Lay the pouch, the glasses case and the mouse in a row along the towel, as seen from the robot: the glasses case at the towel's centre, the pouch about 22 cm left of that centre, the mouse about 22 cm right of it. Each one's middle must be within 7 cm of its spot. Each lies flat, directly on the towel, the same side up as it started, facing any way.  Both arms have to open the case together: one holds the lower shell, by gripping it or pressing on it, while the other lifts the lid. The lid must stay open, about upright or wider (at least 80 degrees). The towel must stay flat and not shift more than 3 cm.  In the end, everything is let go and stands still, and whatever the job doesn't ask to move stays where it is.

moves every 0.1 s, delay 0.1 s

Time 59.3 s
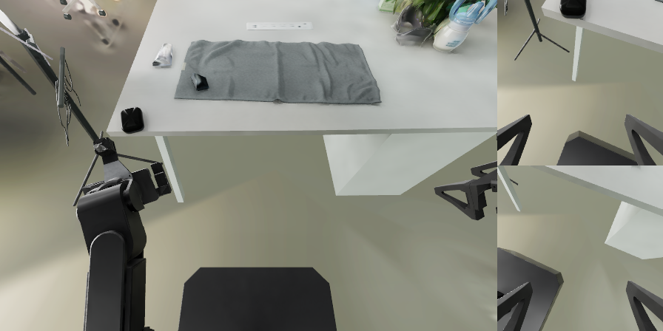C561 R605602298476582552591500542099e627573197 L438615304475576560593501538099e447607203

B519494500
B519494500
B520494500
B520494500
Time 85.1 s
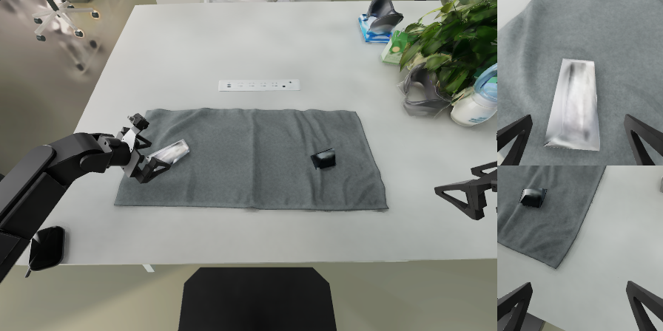C561 R602603297476582552590500543099e625574195 L433629325545576547573499432098e388578230

L465489447500481501500e489487429
L466489449501478501500
L466487449502479501500
L465486451502478501500
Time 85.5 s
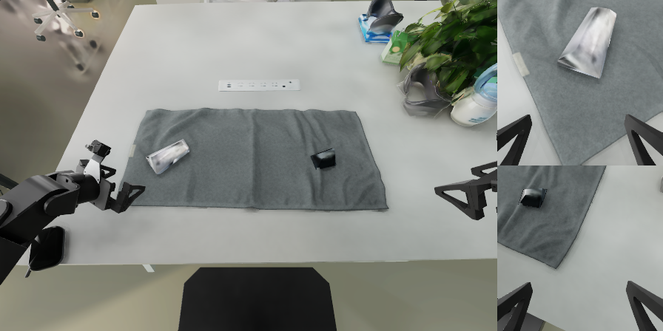C561 R602603297476582552590500543099e625574195 L418629304526577558592499460099e386574203

L466488451501477501500
L471490451501477499500
L471491450501477499500
L468491451501477500500
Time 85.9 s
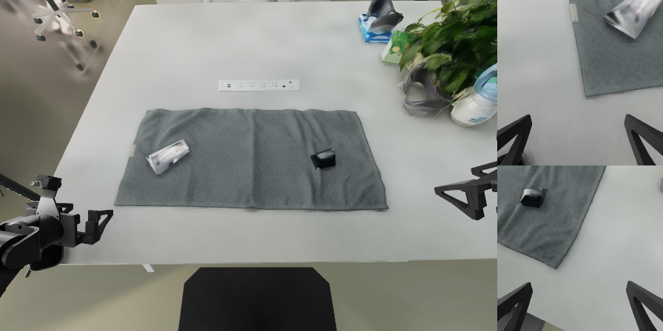C561 R602603297476582552590500543099e625574195 L403627284504577563600500494099e393569180

L469491453501477500500
L469491455501477500500
L474492462501481500500
L479492469501484500500
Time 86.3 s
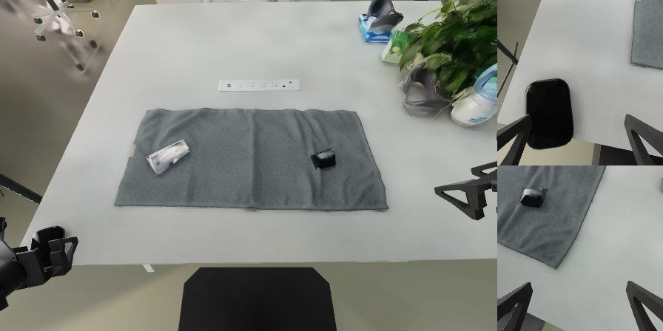C561 R602603297476582552590500543099e625574195 L389626263481577561596500529099e404565163

L489492485502492500500
L499493497
L501494502
L501494503
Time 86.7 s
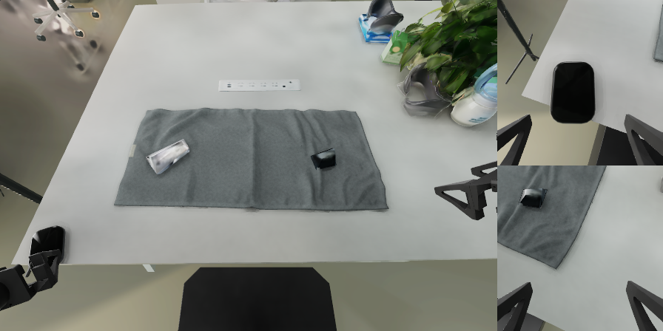C561 R602603297476582552590500543099e625574195 L387626260478577560594500534099e408565159

L501494502
L501494502
L500495502
L500497501
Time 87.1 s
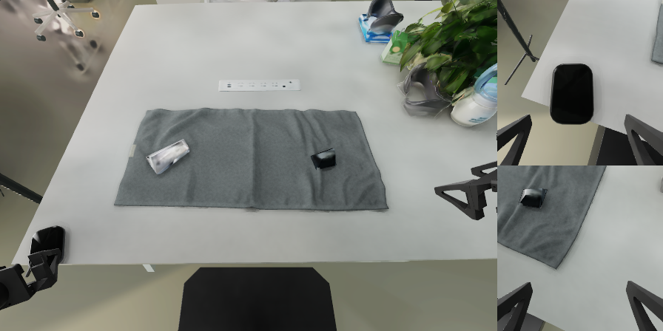C561 R602603297476582552590500543099e625574195 L387625261478576561594500534099e408564159

L500498501
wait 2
L495508504500500500494
L489517506500500500494
L484528512499499500495
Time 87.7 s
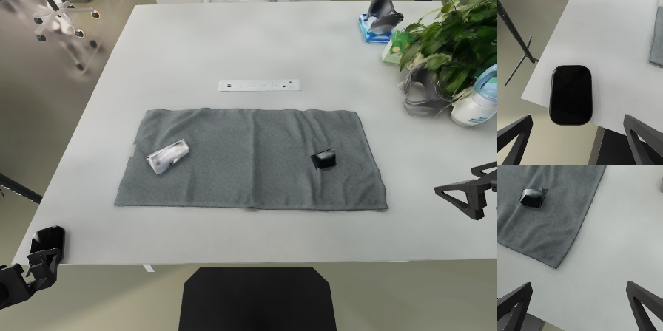C561 R602603297476582552590500543099e625574195 L386626262478575562594499534093e408566160

L484534518
L489528518
L490523512
L493514506
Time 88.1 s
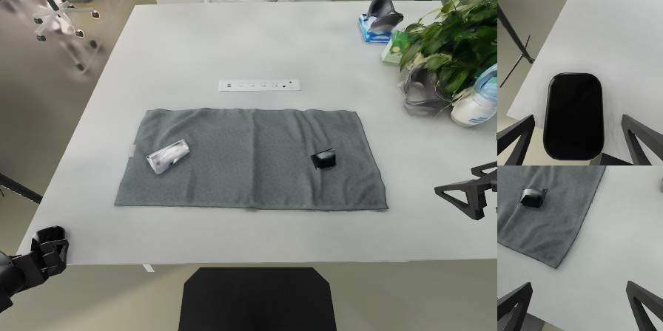C561 R602603297476582552590500543099e625574195 L383636268479575562594498535092e406571166

L495509503
L496504502
L496504502
L496503502499501501494
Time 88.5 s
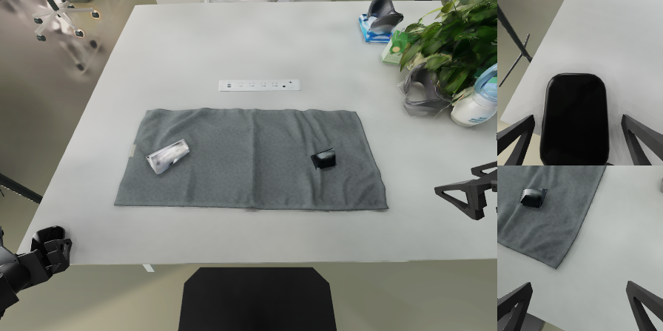C561 R602603297476582552590500543099e625574195 L382637268479576562594498535092e405572168

L496503502499501501494
L496503501499500501488
L498502501499500501488
L499501501499500500488
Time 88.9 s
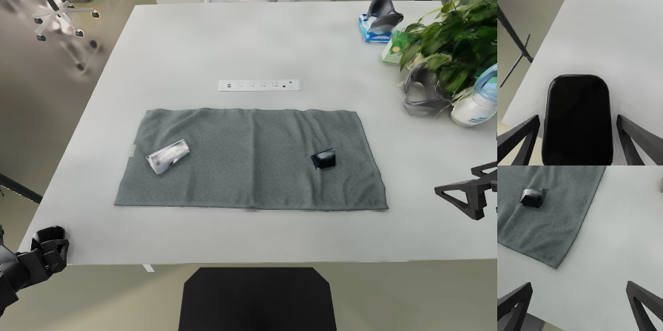C561 R602603297476582552590500543099e625574195 L382638269479576561594499534075e404572168

L499500500500500500488
L499500500500500500488
L500500499499500500488
L500500499500500500488
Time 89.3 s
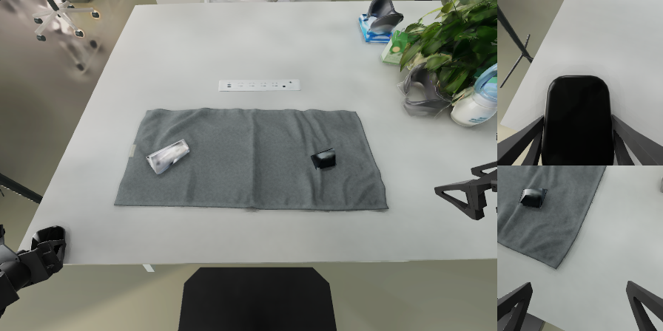C561 R602603297476582552590500543099e625574195 L381638269478576561594499534066e404572169

L500499500500500500494
L500500499500500500494
L500499500500500500494
L500500499499500500504
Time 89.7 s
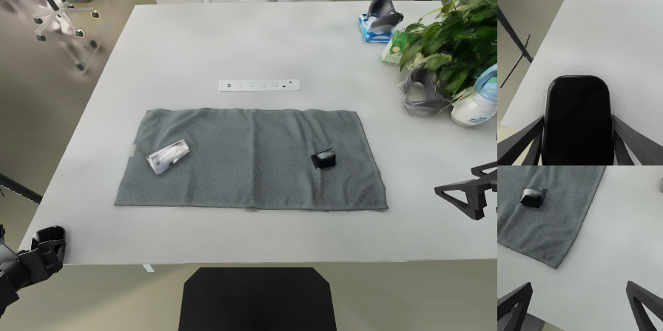C561 R602603297476582552590500543099e625574195 L381638269478576561594499534066e404572168

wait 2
L500487500
L500475500
L507463505502504501500
L514455512503507501500
L530462522503515501500
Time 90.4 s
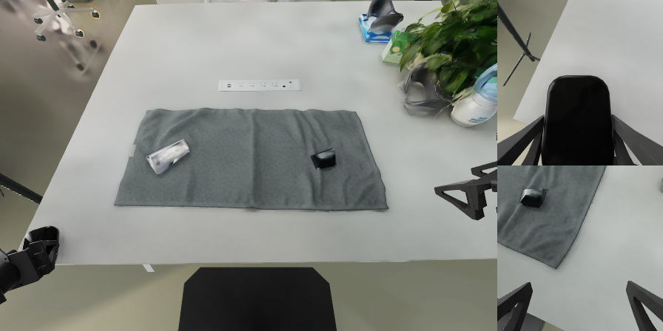C561 R602603297476582552590500543099e625574195 L383629269481578559595500531066e402569168

L543471529504521500500
L553482531502525500500
L558488532502527500500
L559486536503527499500
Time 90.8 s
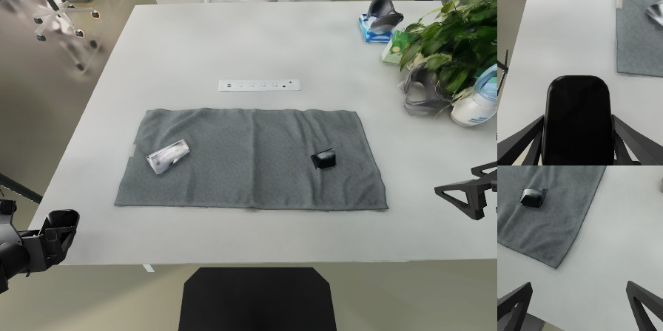C561 R602603297476582552590500543099e625574195 L401624279501578563600499500066e395566174

Re503495499 L557486535503527500500
Re504494499 L557486534503527500500
L558487532502527499500
R498502497 L558487533503527499500
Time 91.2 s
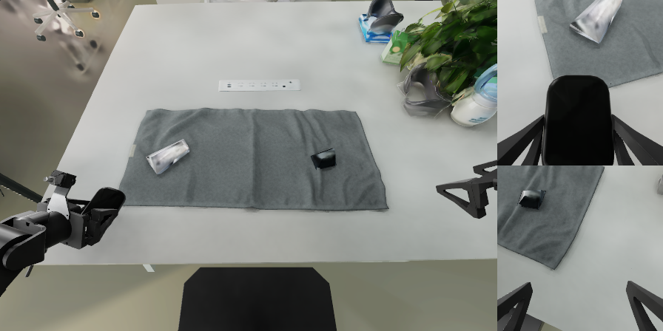C561 R603602297476582553591499542099e626573195 L423621291525577558593499462066e387570191

R498502498 L556489532503526500500e495517554
R498501499 L553494531501525500500
L551498532501524500500
L551501533501524499500
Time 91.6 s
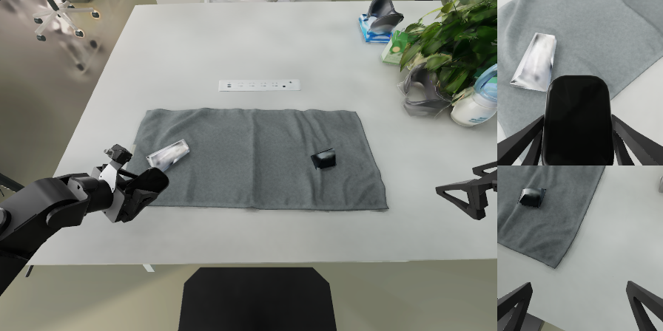C561 R603603297476582552590499543099e626573195 L445619303544577546571501429066e386576214

L553503532500524498500
L557505532500524497500
L559504532500524497500
L558504533499523498500
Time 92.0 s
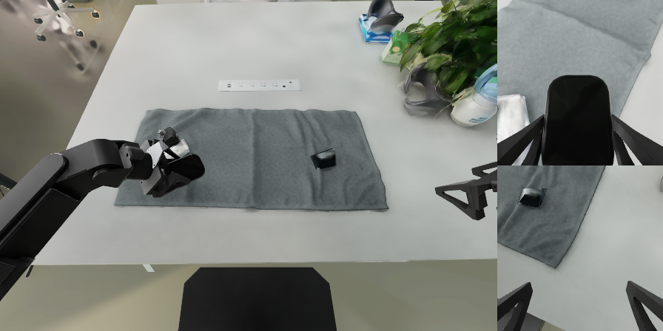C561 R603603297476582552590499543099e626573195 L465621314557578526540502408066e392580240

L558503533499524498500
L559503533499524498500
L558504533499523499500
L551510529499520499500
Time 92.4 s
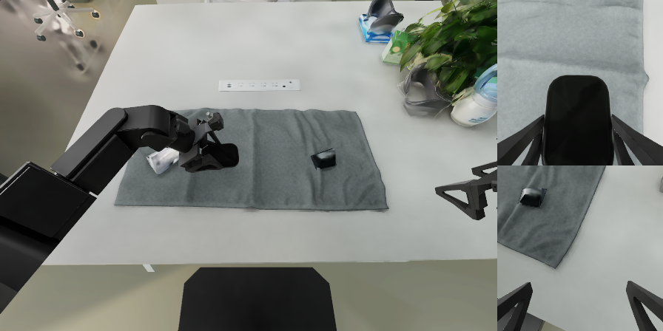C561 R602603297476582552590499543099e626573195 L486623325563578503504501400066e407581266

L544515524499517499500
L528522514498509499500
L519525507497503498500
R487502505501496501494 L510521502
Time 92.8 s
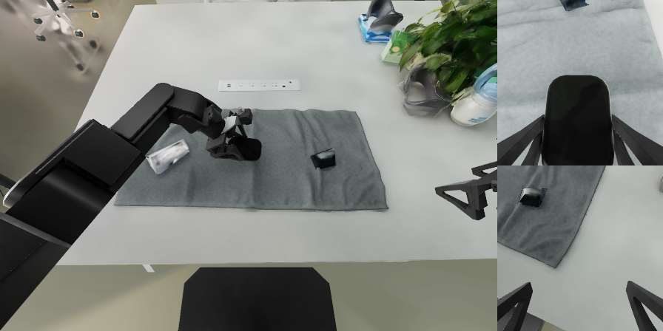C561 R602603297476582552590499543099e626573196 L496632332563578493488501401066e420579281

R474505510501492502494 L509514500e506494508
R460507517503487503495 L511504500e504493508
R453505525505485503500 L506501500
R451510525503485503500 L505499501501501500526
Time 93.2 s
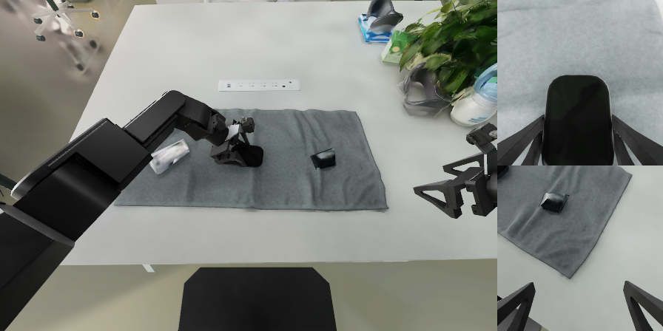C561 R587606301464580548581501558093e626576203 L497636332564576491487499401066e422578283

R448512526503485505500 L504498501501501500526
R450514526503486504500 L505497501501501500517
R450514527503486504500 L505496501
R448514527502485505500 L503489501500499499500e495494502
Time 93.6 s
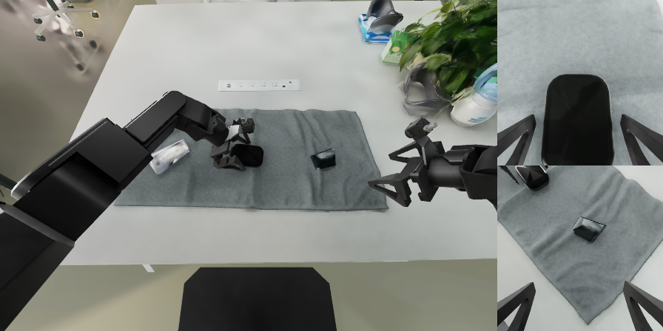C561 R565610308448575541565503576093e621584219 L497636332564577491487499401090e422578283

R449514528502485504500 L500483501501498498500e490494500
R449514529502486504500 L489482501503496497500
R449514529502486504500 L487481500502492493500
R448514529502485503500 L484485495502488490500
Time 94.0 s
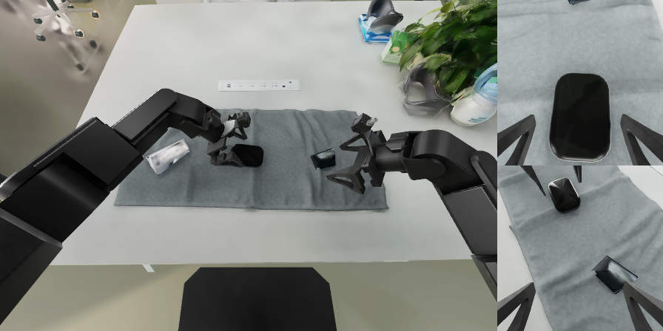C561 R543615316435570530544503590093e612591237 L494631333567574498496500400090e416578279

R448514529502485503500 L483489491502485488500
R449514529502486503500 L482489490502484487500
R450514527501487503500 L483488492502485487500
R458512523500489502500 L488487494503488488500
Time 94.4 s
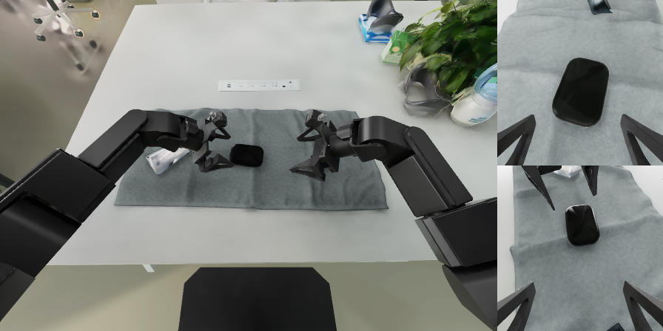C561 R522620324426565516522500598093e600594254 L485629331577562516521500402090e407582265

R465509521500491502500e475493539 L491489494502490490500
R483506515500495500500e487493524 L497491496501494494500
R496504510 L502493497
R500501507 L505492499
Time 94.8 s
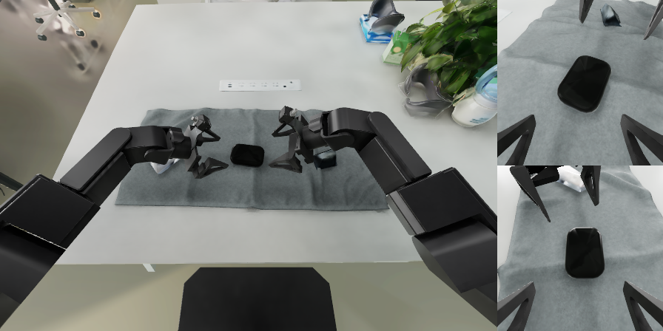C561 R513622328423563510513501599093e593593263 L481628330579556525530499405090e403585257

R499500506 L504492500
R499499506 L504493499
R499499506 L503496499
R499498506 L502498499
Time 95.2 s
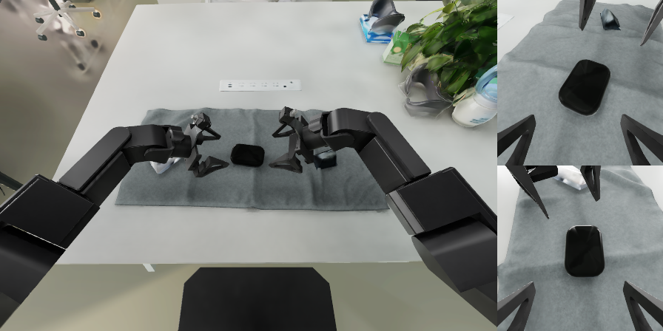C561 R513623328424564509513501599093e593593264 L482626330580555525530500405090e403585257

R499497504
R500498502
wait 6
R491506502499500500491 L509505502500500500493
R483514504498499500491 L517510504500500500493
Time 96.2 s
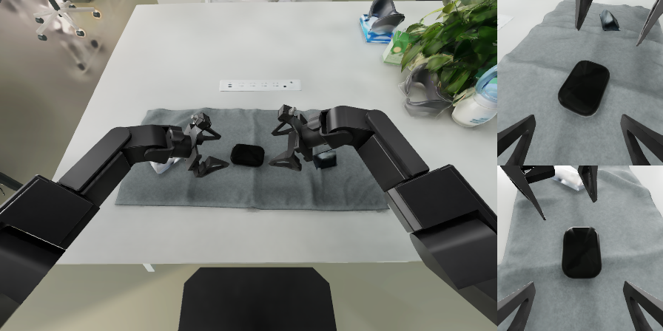C561 R513623330425565510514500599089e591593266 L482626330580555525531500405088e405586257

R475518505497498501500 L525516504
R473522505496497501500 L526520505
R478524502496498500500 L516520503
R484524501497499499500 L506516504
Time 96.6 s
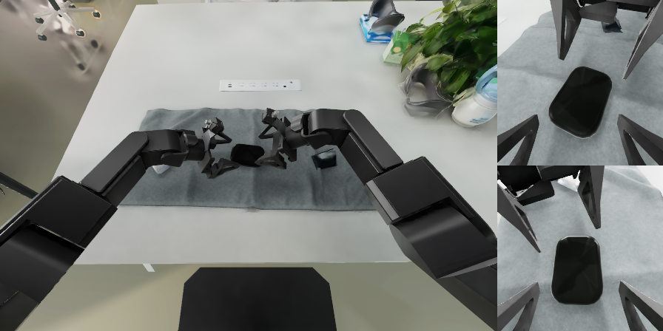C561 R502632332423564506510503599084e583593270 L491633331581553525530499405084e409588259

R490521498 L500513504
R493518499 L501512504
R496510499 L503507503
R498504499 L504504503
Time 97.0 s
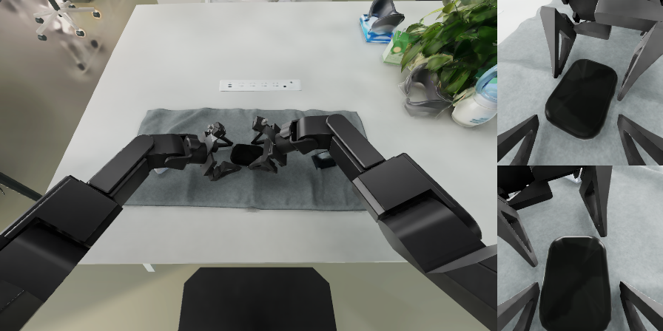C561 R499637332423564505510505599084e580593272 L490636331580554525531499405084e410589260

L503502503
L503502502
R499501498 L503502502
R499501498 L503502502
L503501502
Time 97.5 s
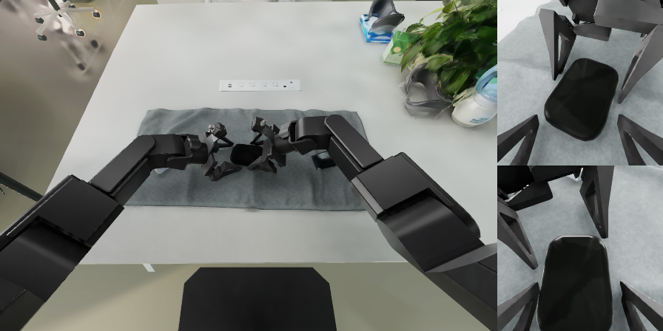C561 R499637332423564505510505599084e580593273 L490636332580554525530499405084e411589260

hold
hold
hold
hold
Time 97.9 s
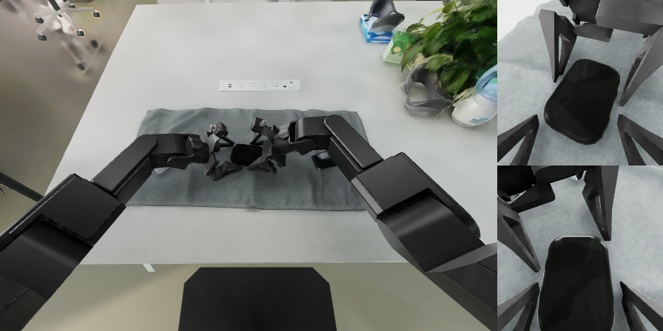C561 R499637332423564504510505599084e580593273 L491636332580554525530500405082e411589261

hold
L500500500501500500494
L500502500501499500494
L500503499
L501504498
L500503498
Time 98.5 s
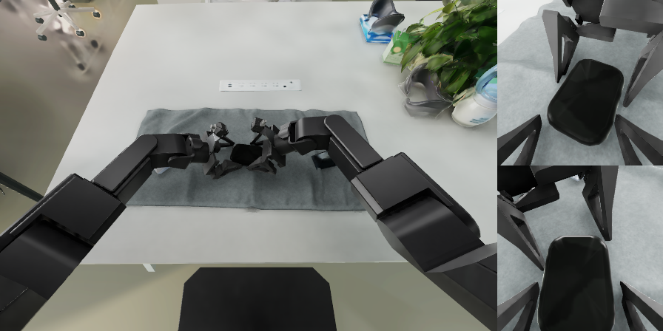C561 R499637332423564504510505599084e580593273 L491637333580554527531501405078e411589261

L500503498
L500502498
L500502498
L500502497
hold
L500502499
L500503499
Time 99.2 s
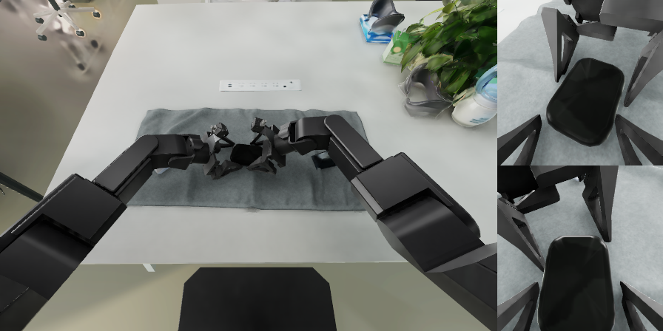C561 R499637332423564504510505599084e580593273 L491637333580554527531501405078e412589261

L500502498
hold
L500500499499500500491
L500500499499501500491
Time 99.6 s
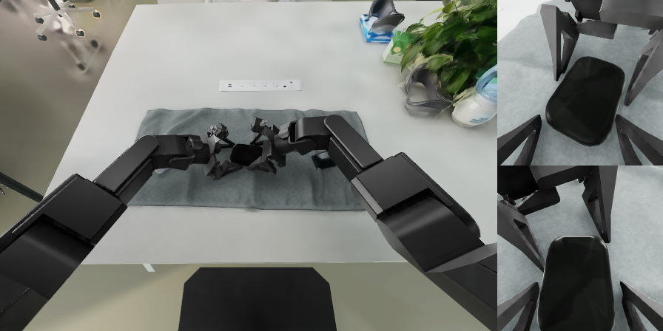C561 R499637332423564504510505599084e580593273 L491638333580554527531500405073e412589261

L500500500500500500482
L500499501500500500482
L500499500500500500482
L500499500500500500491
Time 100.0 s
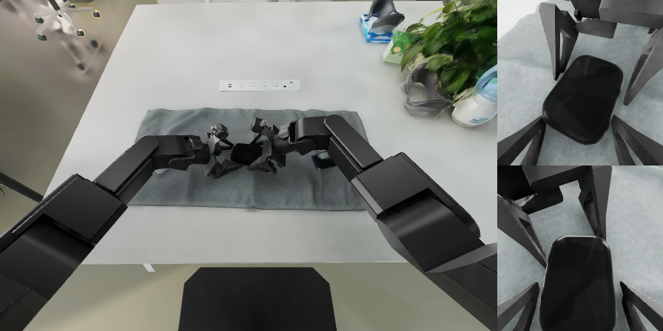C561 R499637332423564504510505599084e580593273 L491638332580554526531500405068e412589261

L500499500500500500491
R501499503 L500499500500500500491
R501499506
R501500507
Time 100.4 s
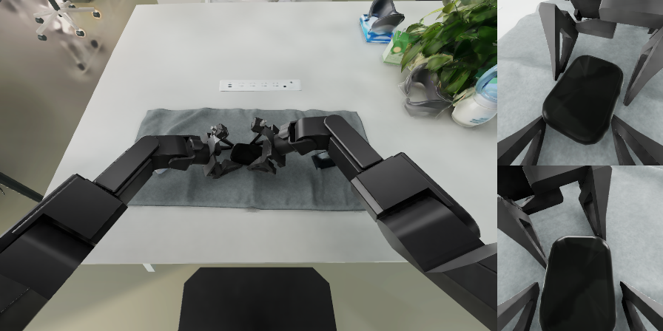C561 R499638332423564504510505599084e580592273 L491638332580554526531500405068e412589261

R502499509
R501499509
R500498507
R500498504
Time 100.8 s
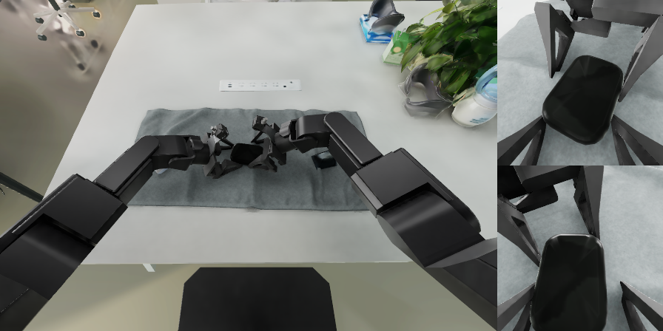C561 R500638334423564504510505599084e580591275 L491638333580554526531500405068e412589261

R499498504
R499498504
R499498504
R500498504
R500498504
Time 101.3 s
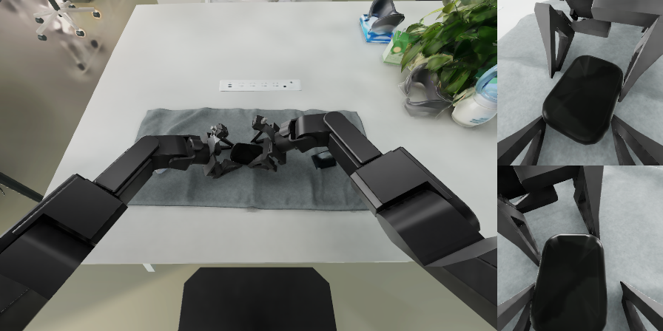C561 R500638334423564504510505599084e580591275 L491638333580554527532500405068e412589261

R499497503
R500498502
R500498502
R500497502
R500498502
R500498502
R500498502
R500498502
R500496502
R500494502
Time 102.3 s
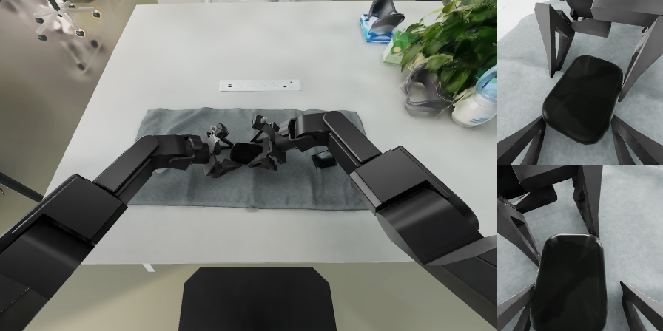C561 R499638334424564504509505599084e579591276 L490638333580554527532500405068e412589261

R500490502
R500486503
R500482505
R500478506502501503500
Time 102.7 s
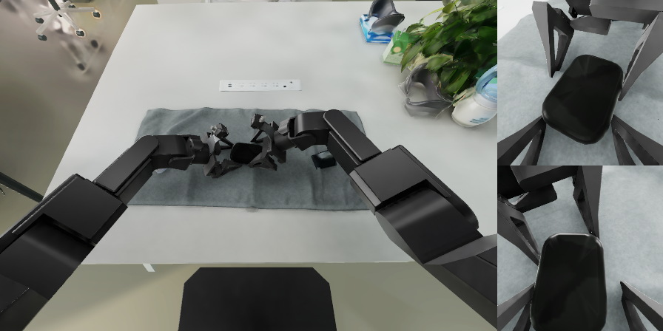C561 R500637334425566503510507599084e579591276 L490638333580554527532500405067e412589261

R500474509502501503500
R501474511502501503500
R502474515502500502500
R502475517
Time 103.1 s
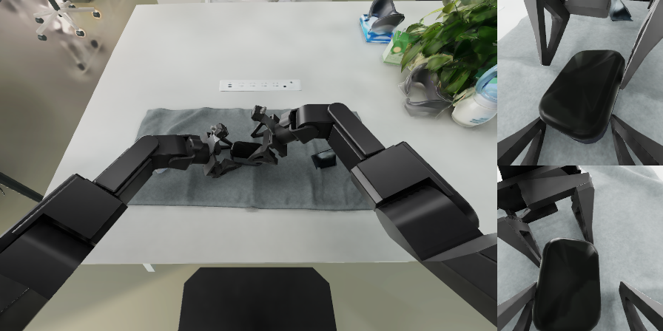C561 R500630337424565503509507599084e579589278 L490638333580554527532500405067e412589261

R503478520
R503485518
R503494514
R502498512
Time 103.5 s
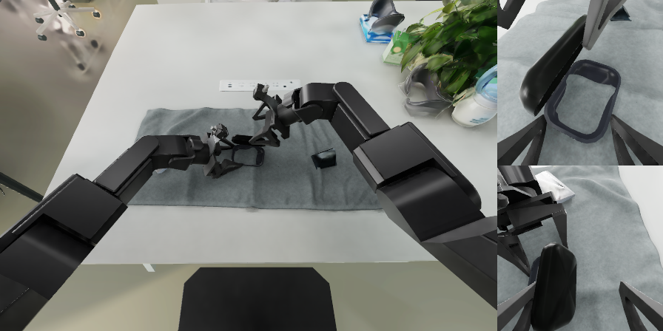C561 R501622346424565505510504599084e579584283 L491638333580554526531500405067e412589261

R502500509
R502503504
R501504502
R501505502
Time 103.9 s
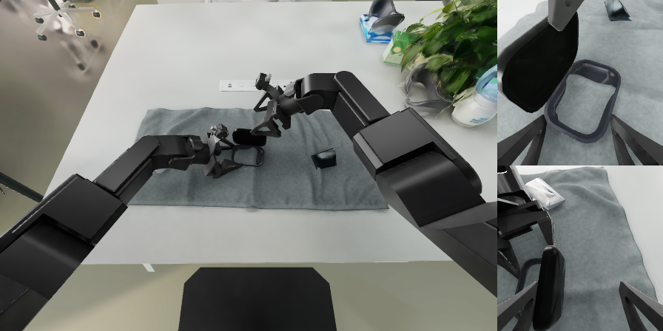C561 R502621351423564506511504599084e578580288 L491638333580554526531500405067e412589261

R501505502
R501505502
R500506501
R500506499
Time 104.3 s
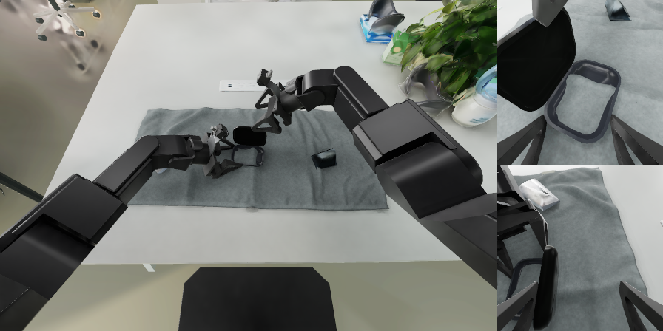C561 R502621354423564506512504599084e577578290 L491638333580554526531500405067e412589261

R499505496
R499506494
R499505493
R499505493
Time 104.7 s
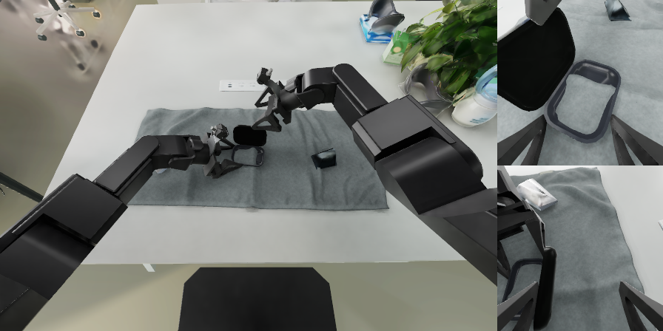C561 R502621355423564506512504599084e577577291 L491638333580554526531500405067e412589261

R498504493
R499504494
R499503496
R499502497
R500502497
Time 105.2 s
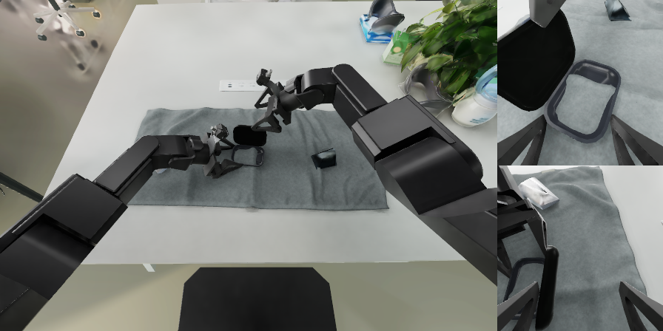C561 R502621354423564505511505599084e577577291 L491638333580554526531500405067e412589261

R500502498
R500502498
R500502498
R500502498
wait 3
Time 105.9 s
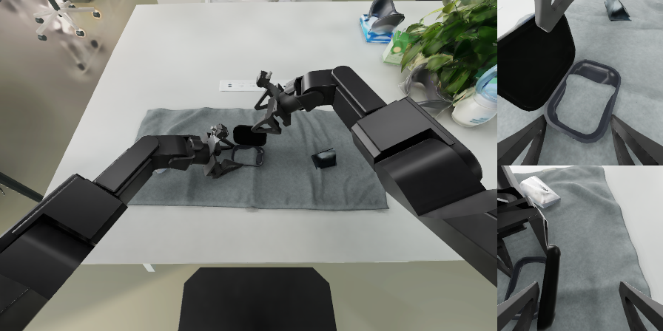C561 R502622353423564505511505599084e577578290 L491638333580554526531500405067e412589261

hold
R501494498 L500500500500500500514
R502490496 L500500500500500500512
R509480494 L500498500500500500509
R517473494502501502500 L500496500
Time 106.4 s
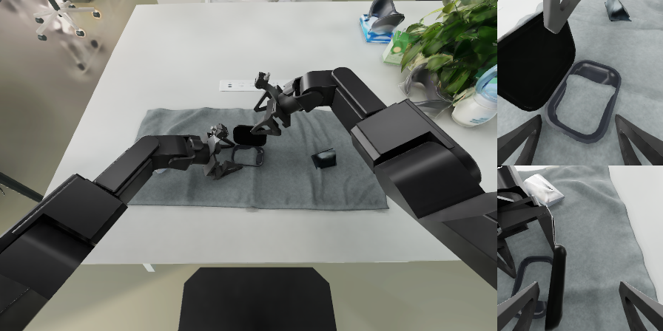C561 R501620350424565502509508599084e579579288 L491638333580554526531500405077e412589261

R532471491503502502516 L496495499
R539472484503502501516 L492494498
R541478475503502500510 L484487497
R539480468503501501500 L475481496
